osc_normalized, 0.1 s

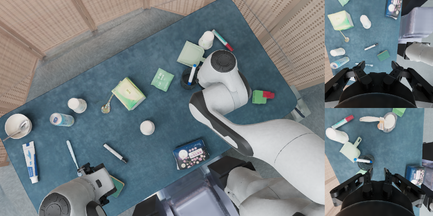R 474 -257 206, 1 1 -100, -99 16 -1, 37. L 330 251 317, -1 -1 -100, -100 -4 1, 85. Camera 368 -15 1141, 11 -6 -99, -46 -89 0

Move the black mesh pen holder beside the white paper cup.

[0.009, 0.001, -0.030, -0.003, 0.003, -0.011, 0.14, 0.000, 0.000, 0.000, 0.000, 0.000, 0.000, -1.00]
